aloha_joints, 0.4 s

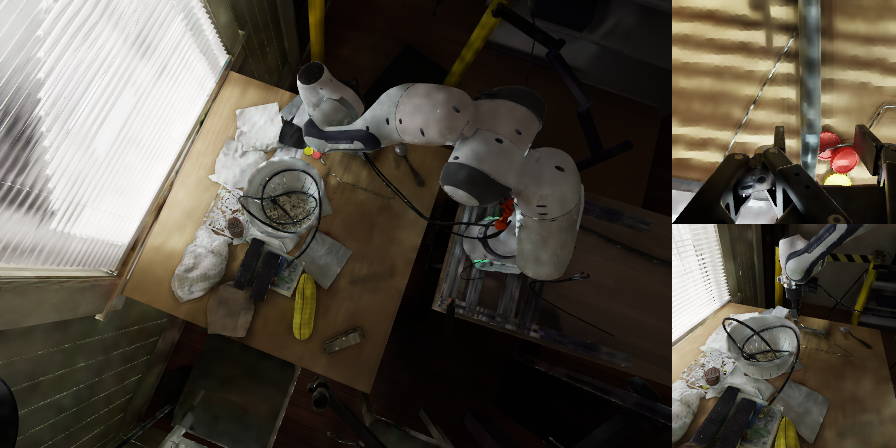R joints -2 37 -15 -100 7 128 -22, 600 -173 78, -16 -1 -99, -6 100 0, 54. Camera 453 272 1101, 4 -16 -99, -95 -31 1
[-0.040, 0.643, -0.254, -1.747, 0.130, 2.235, -0.384, 0.64]

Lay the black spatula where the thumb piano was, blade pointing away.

[-0.058, 0.702, -0.231, -1.800, 0.142, 2.365, -0.402, 0.65]
